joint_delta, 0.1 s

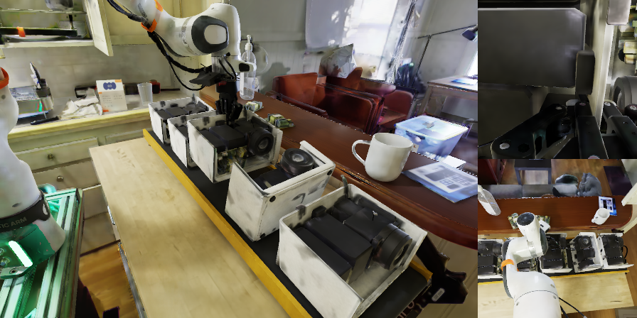R joints 3 10 13 -115 -13 123 10, 563 133 177, 1 -14 -99, -23 96 -14, 8. Camera 313 -607 496, 32 81 -49, 94 -35 3

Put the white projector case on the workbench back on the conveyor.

R498504498506489506500492
